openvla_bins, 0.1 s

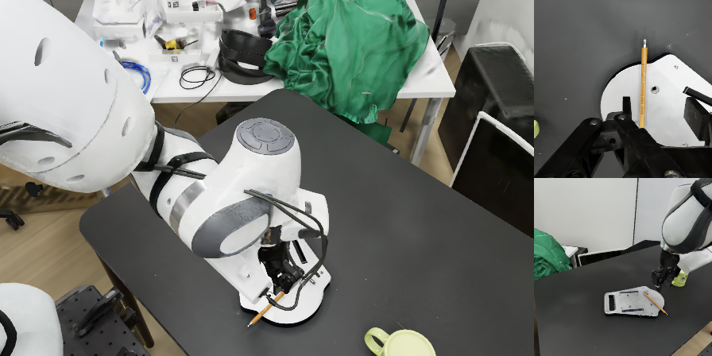R 0 171 815, 0 65 76, -71 -54 46, 53. Camera 876, 0 -65 -76

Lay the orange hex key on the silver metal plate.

done
